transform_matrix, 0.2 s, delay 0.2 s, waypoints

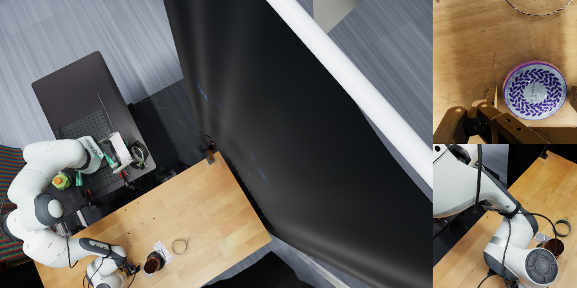R 643 -33 2, 0 0 -100, 11 99 0, 82. Camera 535 555 1539, -19 10 -98, 46 89 0
matrix: -0.994 0.111 -0.003 0.643 0.111 0.994 0.003 -0.033 0.004 0.002 -1.000 0.002; gripper: 0.082

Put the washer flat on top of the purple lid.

matrix: -0.994 0.108 -0.005 0.625 0.108 0.994 0.000 -0.038 0.005 0.000 -1.000 0.039
